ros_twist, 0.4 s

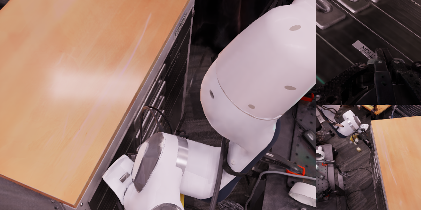R 519 252 -160, 46 -47 -76, -24 75 -61, 0. Camera 313 591 713, 19 -53 -83, -94 -34 0

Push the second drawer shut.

twist: {linear: {x: 0.002, y: 0.000, z: 0.000}, angular: {x: 0.00, y: -0.01, z: 0.00}}
gripper: {position: 0.000}
